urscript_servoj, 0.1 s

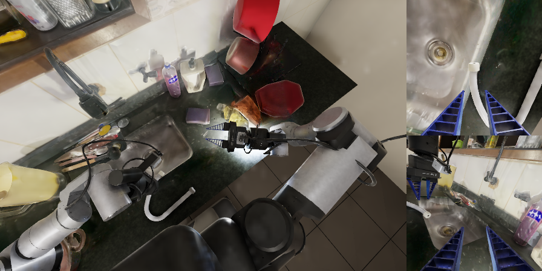R joints 113 -122 -53 -106 -56 -76 -102, 325 -270 136, 62 78 6, 73 -60 33, 40. L joints -81 44 -57 -115 81 91 71, 312 13 73, 7 -20 -98, -94 -35 0, 35. Camera 164 -137 754, 26 -17 -95, -57 -82 0
servoj([1.9640, -2.1234, -0.9236, -1.8500, -0.9705, -1.3224, -1.7856]) # right
rq_move(157) # right
servoj([-1.4062, 0.7614, -0.9904, -2.0136, 1.4083, 1.5862, 1.2320]) # left
rq_move(168) # left

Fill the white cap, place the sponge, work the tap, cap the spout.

halt
